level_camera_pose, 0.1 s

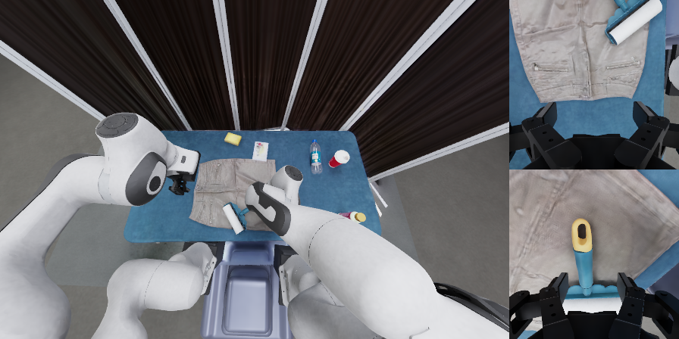R 30 771 94, -33 92 -21, 50 -2 -87, 55. L -243 555 166, 1 100 -2, -9 -1 -100, 85. Camera 874, 1 94 35, 100 -1 0
R508693274467592479550498413055 L439639292501600498491499400085

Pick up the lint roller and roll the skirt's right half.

R503694275462589476553499415055
